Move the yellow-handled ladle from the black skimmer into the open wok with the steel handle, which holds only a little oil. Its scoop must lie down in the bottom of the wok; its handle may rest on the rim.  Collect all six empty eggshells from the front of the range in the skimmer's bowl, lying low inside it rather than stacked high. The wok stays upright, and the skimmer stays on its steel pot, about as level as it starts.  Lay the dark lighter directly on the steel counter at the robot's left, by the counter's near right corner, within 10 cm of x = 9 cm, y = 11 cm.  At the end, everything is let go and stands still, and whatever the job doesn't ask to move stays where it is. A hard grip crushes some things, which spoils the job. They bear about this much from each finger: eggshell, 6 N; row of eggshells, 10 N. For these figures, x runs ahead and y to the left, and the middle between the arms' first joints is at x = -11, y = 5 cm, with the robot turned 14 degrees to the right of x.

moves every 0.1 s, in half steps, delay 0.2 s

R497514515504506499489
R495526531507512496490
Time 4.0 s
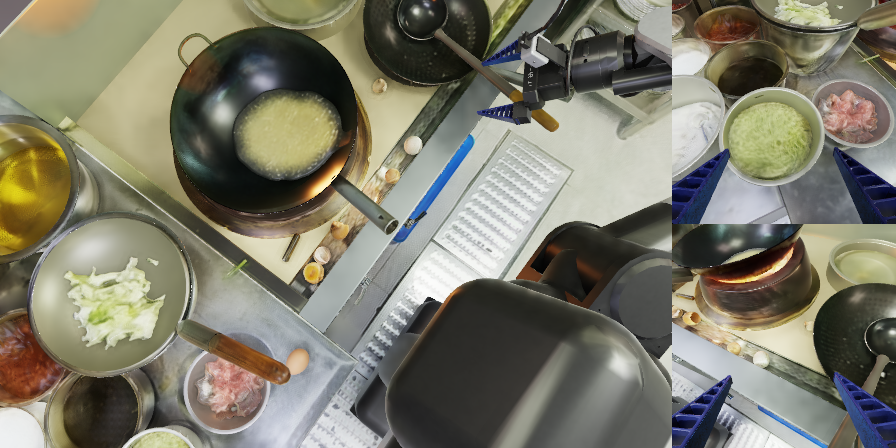C578 R570703358420558512515501599104e637624294 L430704171458558569585500552104e523651107

R491548553515522493485
R488566574521530487489
R486566570521532484485
R485560566521532484490
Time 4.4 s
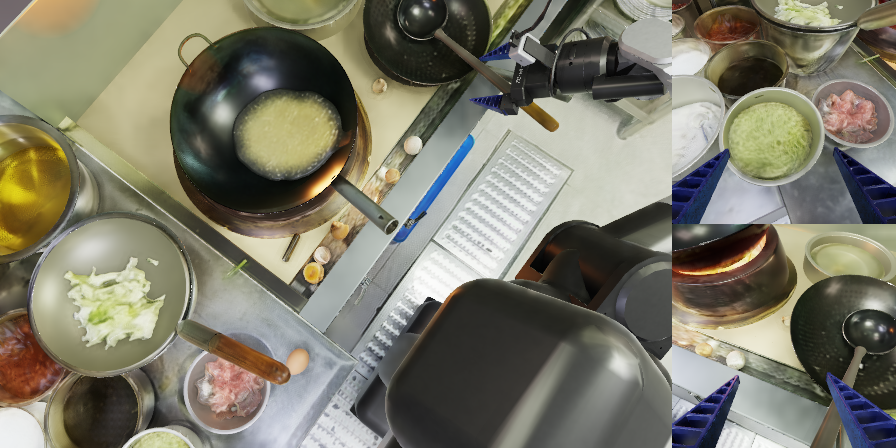C578 R569711368425560528528491595086e636627296 L430704171458558569585500552104e523651107

R488550553518530481485
R490542546517530480489
R492532533516528476485
R495526525510528472489
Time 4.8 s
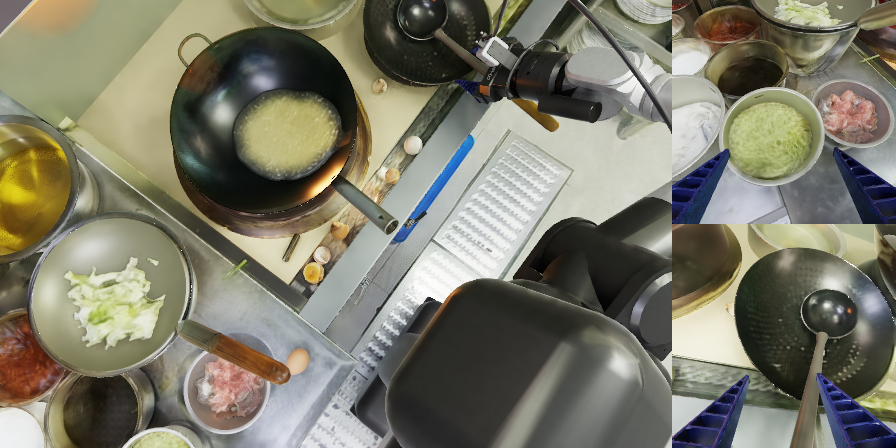C578 R568722383444563555548471583067e631629303 L430704171458558569585500552104e523651107

R497514515506524471490
R502506511505524469495
R501498504497524469500
R497492500492524470500
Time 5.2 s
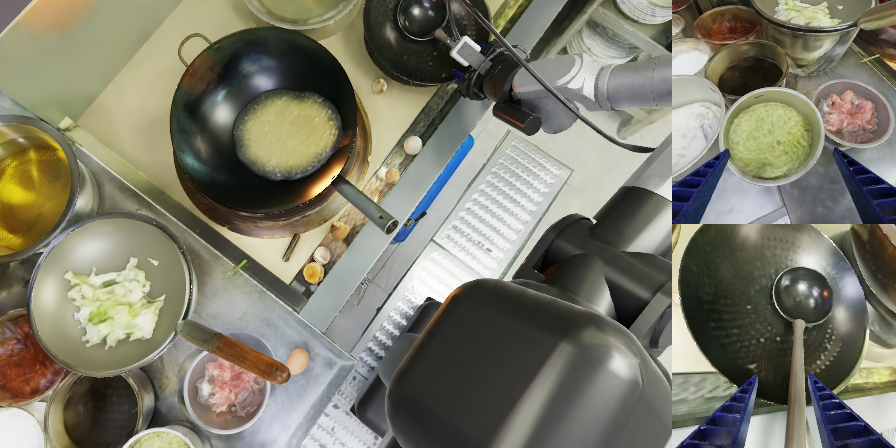C578 R569727389472567569557454568051e619625315 L430704171458558569585500552104e523651107

R495482504488524471500
R497486500479526473500
R497484508483520480500
R495490507487516488500
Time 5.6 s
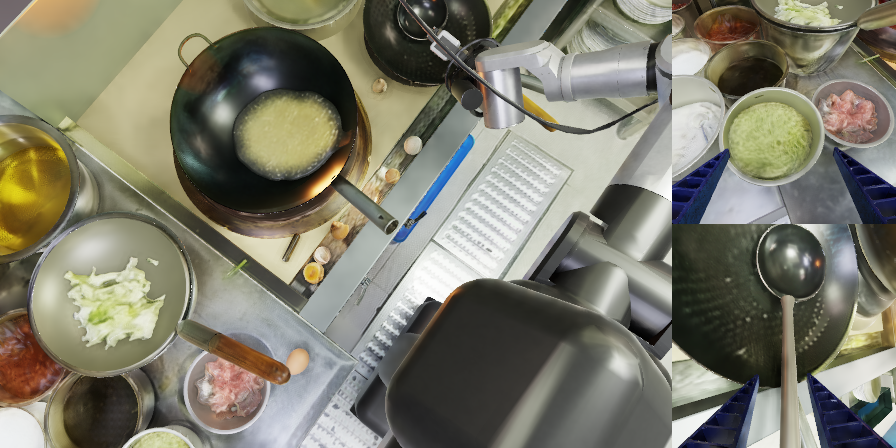C578 R572726388503576565556445562050e612630320 L430704171458558569585500552104e523651107

R501496504493508492500
R495498504
hold
hold
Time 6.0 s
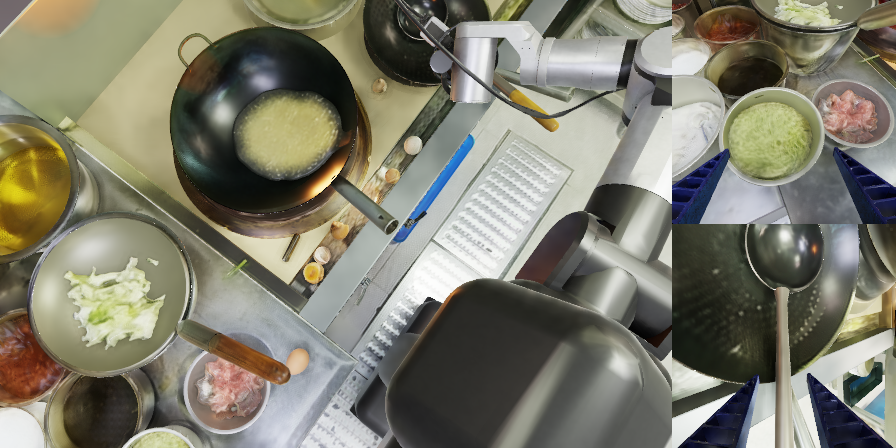C578 R571724389515580558557445561050e607636323 L430704171458558569585500552104e523651107

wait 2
R501506504
R504512510
R504528520498502501500
R506538529
R508540530500502500495
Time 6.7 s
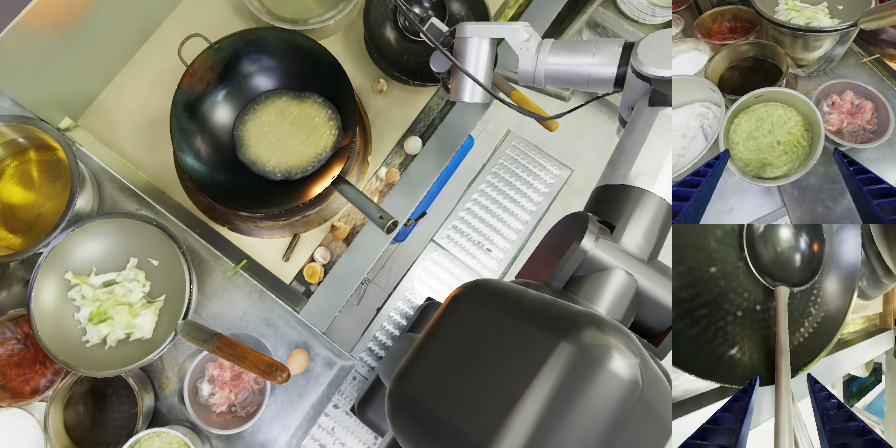C578 R572726391515580558557445561050e606638323 L430704171458558569585500552104e523651107

R509540529500502500495
R506528522500500500492
R506516513500500500494
R501506507501500502460
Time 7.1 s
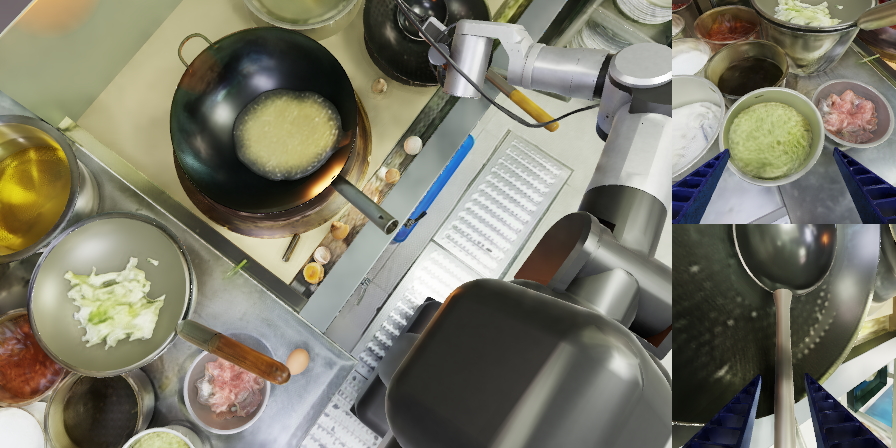C578 R573734396516581557557445561044e604645323 L430704171458558569585500552104e523651107

R498502501500500500460
R500500500500500500475
R500500500500500500476
R500500500500500500476
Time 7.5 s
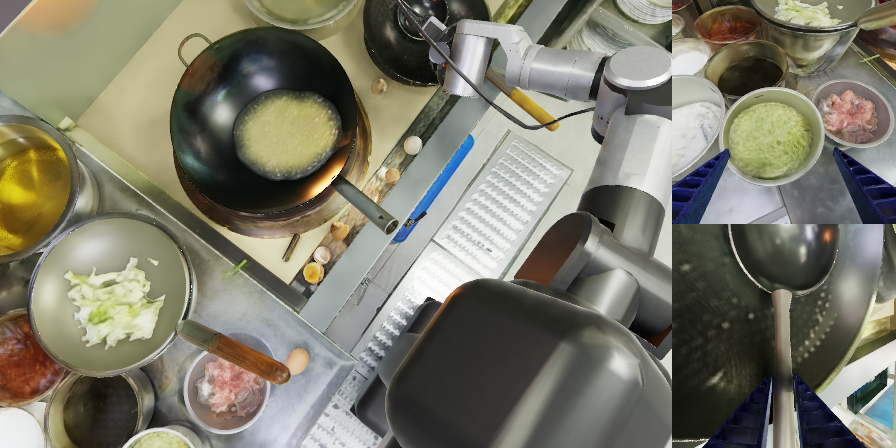C578 R573736398516580557557445561024e603646322 L430704171458558569585500552104e523651107

R500500500500500500476
R500492500
R500484500
R500464503
R498446504
R498440504
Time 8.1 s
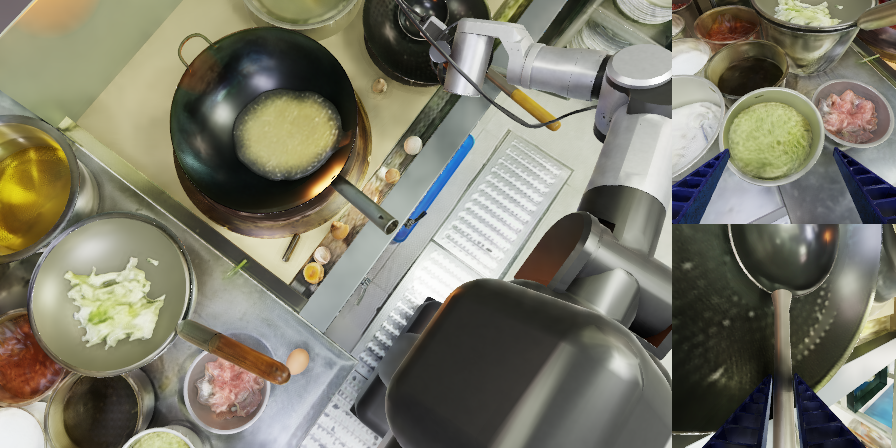C578 R574734397516581557557446561024e604645323 L430704171458558569585500552104e523651107

R497442503
R497458503
R498470504
R500486503
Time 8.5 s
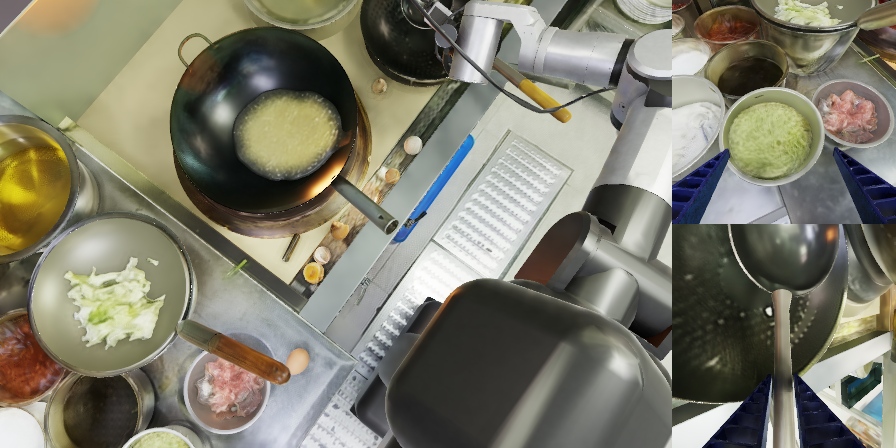C578 R574723397516581557557446561024e606638323 L430704171458558569585500552104e523651107

R498490504
R497494503
R497496503
R497496503
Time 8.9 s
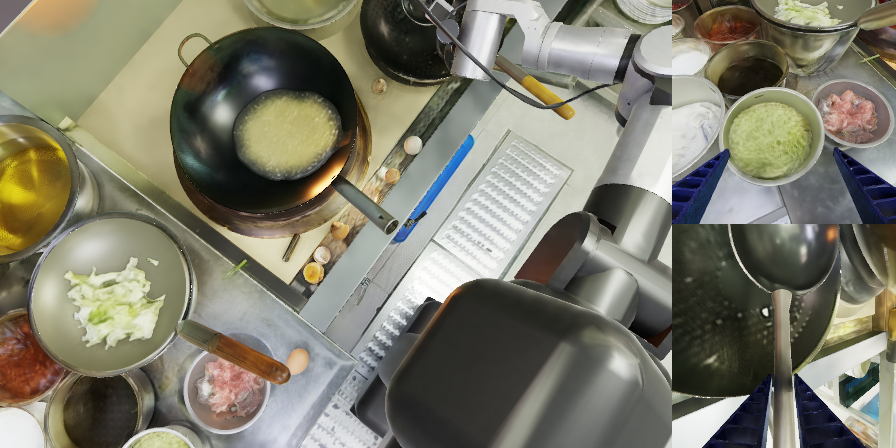C578 R574721397516581557557446561024e606636323 L430704171458558569585500552104e523651107

R497496503
R497496503
R500496503
hold
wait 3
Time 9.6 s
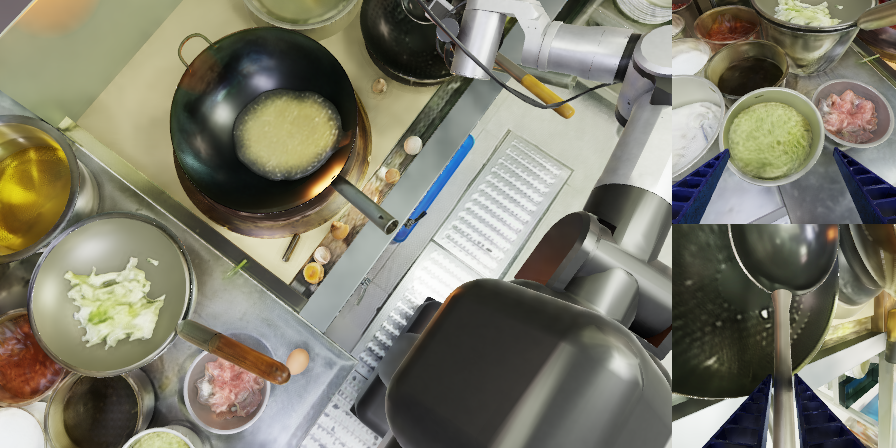C578 R573721397516580557557445561024e606635323 L430704171458558569585500552104e523651107

R483488496500498500490
R465476493500494500490
R429448488502484499490
R406430481503478497490
R391416478503474500490
R393412474502472499490
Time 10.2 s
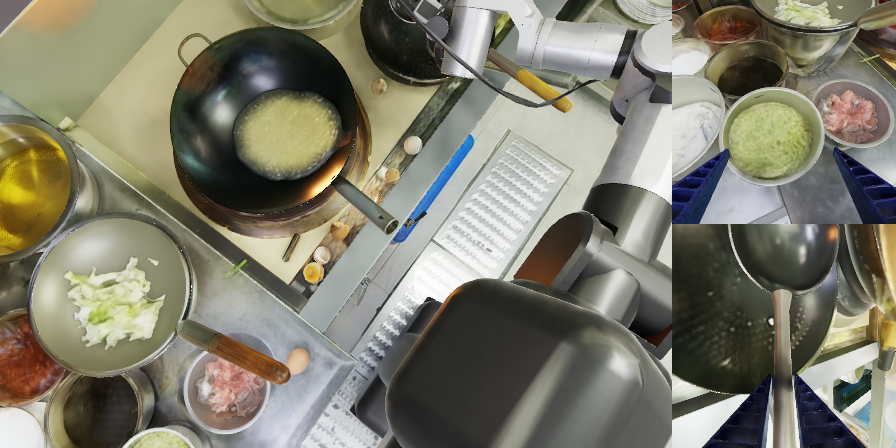C578 R564713395513580559551444565024e604634324 L430704171458558569585500552104e523651107

R393410471502470499490
R393412468502466499490
R392416461502462499490
R391418457500458497490
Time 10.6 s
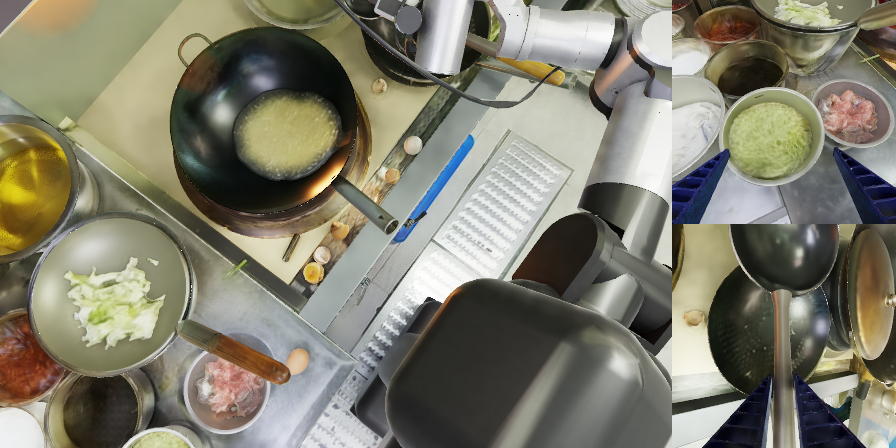C578 R543695390502579561535442574024e598632327 L430704171458558569585500552104e523651107

R386442448499450496490
R384464442498446494490
R387510434495442488490
R388538435494442487490
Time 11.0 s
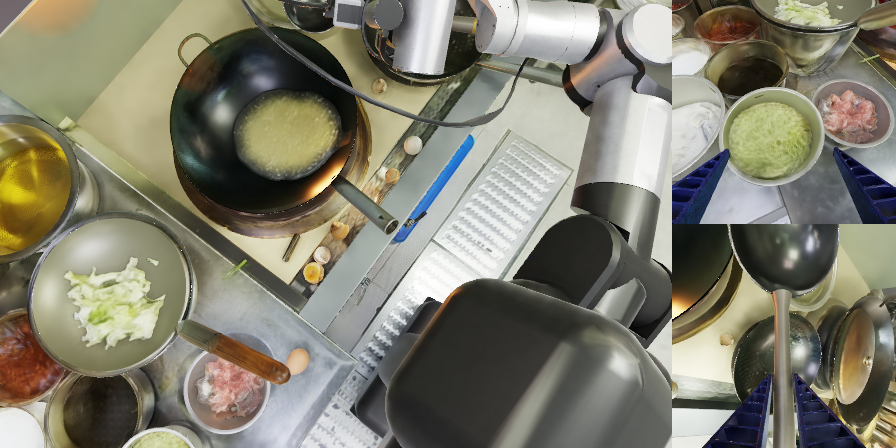C578 R520681380484580558506442581024e590632329 L430704171458558569585500552104e523651107

R400568436493444485490
R406578441493444485490e446534499
R416590446490444479490
R419590449489446478490
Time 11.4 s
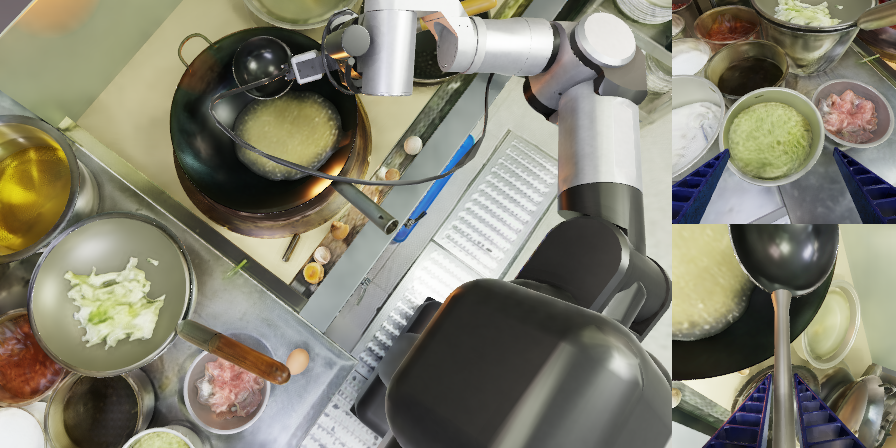C578 R498691367470585544464447577024e579639329 L430704171458558569585500552104e523651107

R441586466490458482490
R460580482491466487490
R483554496496482493490
R494530500499494498490
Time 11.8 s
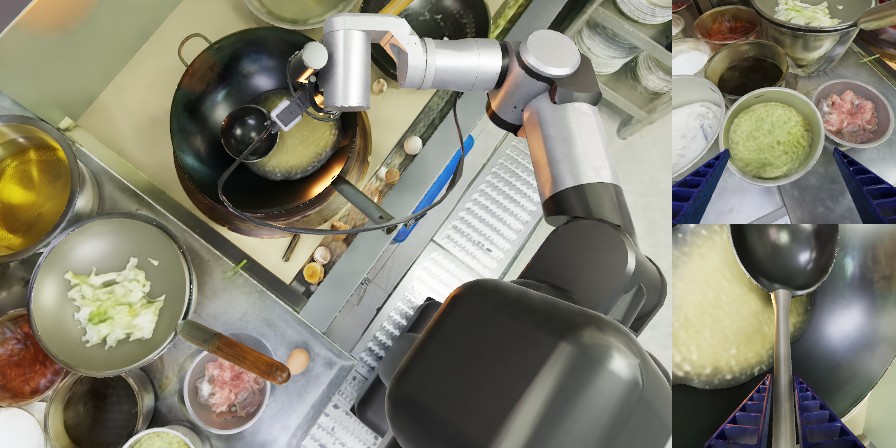C578 R483709358469591527431459560024e568645328 L430704171458558569585500552104e523651107

R500512500499498498522
R499506496497500500522
R497500497498500501518
R499502496e500490503
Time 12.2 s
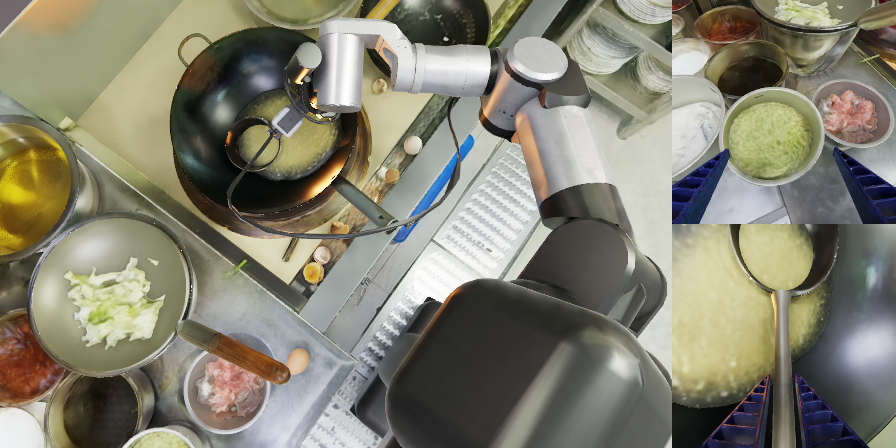C578 R482714358470592524427462557035e566648327 L430704171458558569585500552104e523651107

R502504496e500490503
R500504497
R500504497
hold
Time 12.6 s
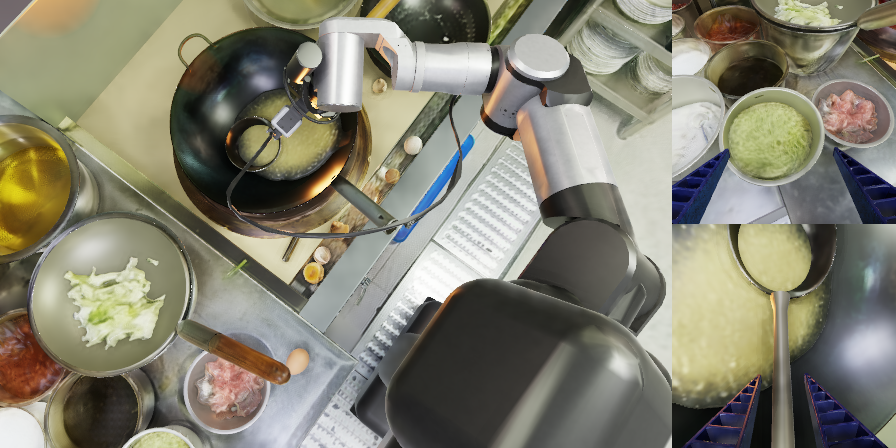C578 R482714358470592524428461557045e566647327 L430704171458558569585500552104e523651107

hold
hold
hold
R501486492500502497500
R503472482
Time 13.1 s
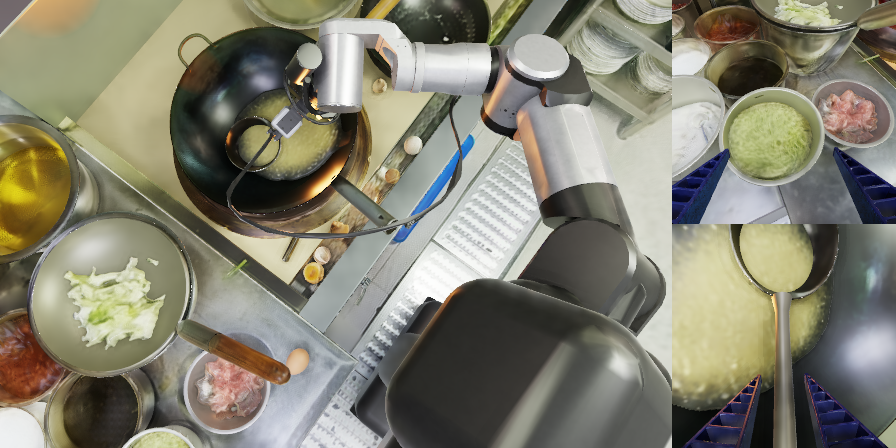C578 R482715358470592524428462557045e566646327 L430704171458558569585500552104e523651107

R506448452493514495500
R514430424489526491500
R511438390482536489500
R516462369474546488500
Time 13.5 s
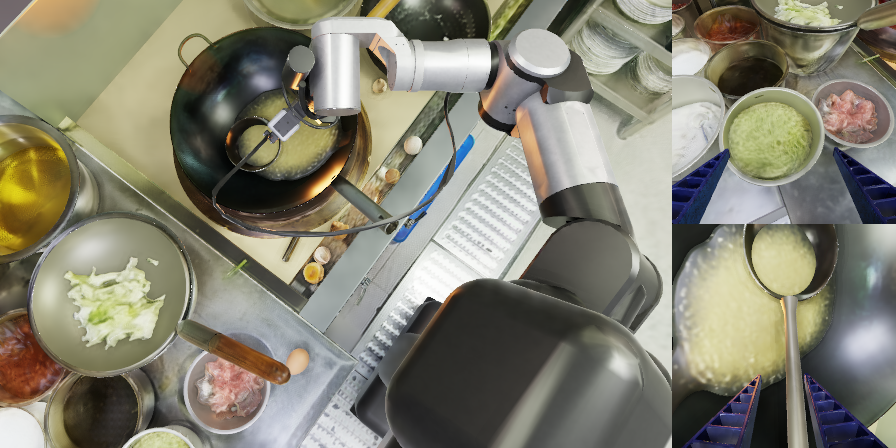C578 R485707351476594523432467565045e563644327 L430704171458558569585500552104e523651107

R521482363470552486500
R524492366470554486500e461488489
R511504363474552491509e464490489
R500512368479550494509
